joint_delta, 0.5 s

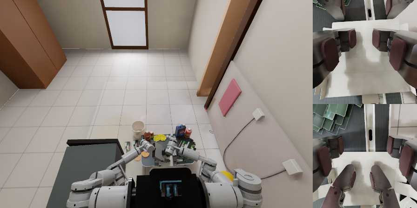R joints 135 -97 17 62 37 -93 -25, 431 -178 19, -1 -14 -99, -100 5 0, 101. L joints -111 -101 146 -62 -38 56 48, 437 -115 19, -3 -58 -81, -100 7 -1, 46. Camera -86 66 1549, 65 -3 -76, -3 -100 2

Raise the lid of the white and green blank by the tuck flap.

R501497498492501504501500 L500500500500500500500501
